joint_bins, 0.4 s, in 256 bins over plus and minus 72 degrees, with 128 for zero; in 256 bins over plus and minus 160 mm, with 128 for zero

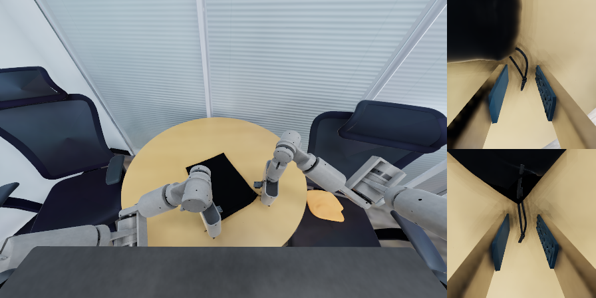R joints -38 80 36 -90 44 110 -19, 394 -190 15, 9 -1 -100, 97 -24 9, 29. L joints -117 -111 163 -96 -32 120 -29, 254 57 15, -12 -2 -99, -87 -47 12, 29. Torso joints 117. Base. Camera 60 0 653, 72 0 -70, 0 -100 0

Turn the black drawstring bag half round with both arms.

128 128 128 129 127 127 128 61 128 128 128 128 128 128 128 59 128 128 128 128
